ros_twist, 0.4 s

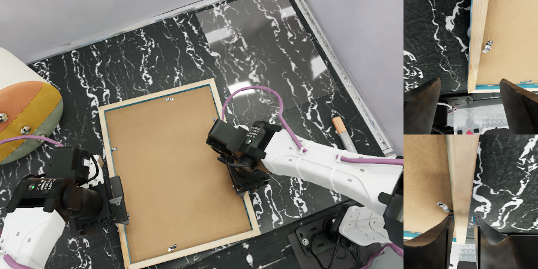R 173 -126 37, -10 6 -99, -4 -100 -6, 24. L 213 206 74, -5 -7 -100, -6 -100 7, 72. Camera 142 2 757, 27 -10 -96, -35 -94 0

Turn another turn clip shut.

right_twist: {linear: {x: 0.009, y: 0.007, z: 0.038}, angular: {x: 0.03, y: -0.04, z: 0.00}}
right_gripper: {position: 0.050}
left_twist: {linear: {x: 0.000, y: 0.000, z: 0.000}, angular: {x: 0.00, y: 0.00, z: 0.00}}
left_gripper: {position: 0.073}
